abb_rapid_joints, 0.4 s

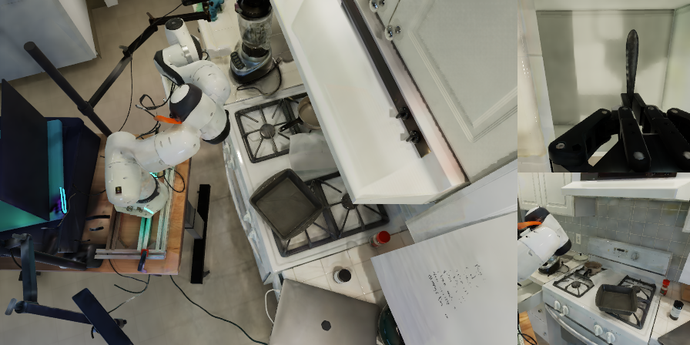R joints 11 61 72 -118 -70 118 11, 123 554 12, 0 0 -100, -95 -32 0, 7. Camera 457 -399 1404, -1 34 -94, 100 2 0
MoveAbsJ [10.7,60.7,72.0,-118.0,-70.3,118.1,11.1], vmax, fine, tool0;
g_MoveTo 6.8;

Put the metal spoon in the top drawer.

MoveAbsJ [12.3,61.4,69.0,-117.9,-74.9,120.0,13.2], vmax, fine, tool0;
g_MoveTo 0.0;
